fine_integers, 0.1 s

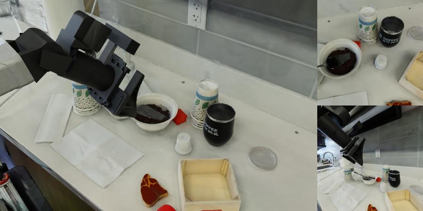R 340 -3 228, 73 -1 -68, -2 -100 0, 74. Camera 41 -487 696, 50 59 -64, 77 -64 0
33991,-269,22828,28727,-270,12583,7400

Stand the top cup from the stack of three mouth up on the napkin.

33876,1403,22331,28722,201,13128,7400
